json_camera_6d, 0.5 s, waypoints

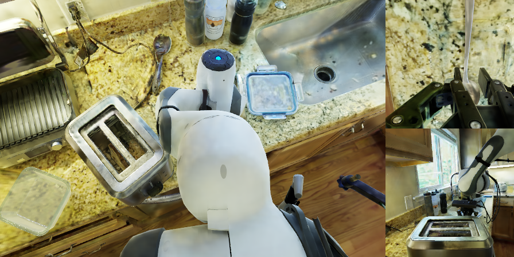R 49 -12 896, 0 39 92, -34 -87 36, 28. Camera 883, 0 -38 -92
{"arm": {"position": [0.049, -0.012, 0.896], "rotation": [-0.939, 0.315, -0.134, -0.343, -0.867, 0.361], "gripper": 0.028}}

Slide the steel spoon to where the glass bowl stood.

{"arm": {"position": [0.048, 0.003, 0.942], "rotation": [-0.924, 0.350, -0.154, -0.382, -0.853, 0.356], "gripper": 0.028}}
